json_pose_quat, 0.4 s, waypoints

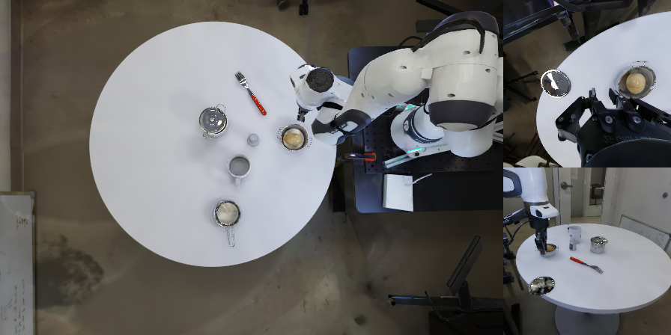R 370 -85 81, 1 0 -100, 31 95 0, 37. Camera 548 218 1430, 0 -7 -100, -100 2 0
{"arm": {"position": [0.370, -0.085, 0.081], "rotation": [0.004, 0.160, 0.987, -0.002], "gripper": 0.037}}

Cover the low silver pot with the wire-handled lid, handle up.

{"arm": {"position": [0.333, -0.219, 0.069], "rotation": [0.001, 0.417, 0.909, 0.001], "gripper": 0.036}}
